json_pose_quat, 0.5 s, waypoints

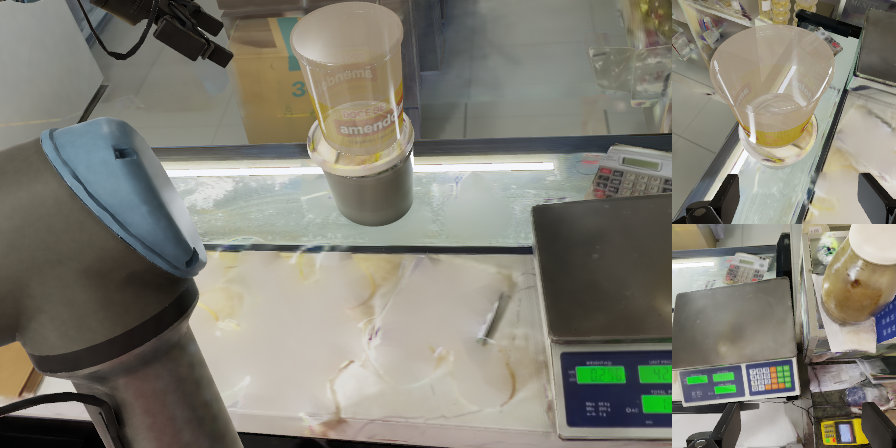R 371 -361 432, 49 2 -87, 1 -100 -2, 88. L 720 384 367, 25 -59 -77, -89 -45 5, 87. Camera -18 10 841, 65 25 -72, 18 -97 -16
{"right": {"position": [0.371, -0.361, 0.432], "rotation": [0.010, -0.968, -0.001, -0.251], "gripper": 0.088}, "left": {"position": [0.720, 0.384, 0.367], "rotation": [0.199, 0.804, -0.487, 0.277], "gripper": 0.087}}

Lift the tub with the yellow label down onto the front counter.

{"left": {"position": [0.791, 0.364, 0.296], "rotation": [0.232, 0.730, -0.566, 0.305]}}
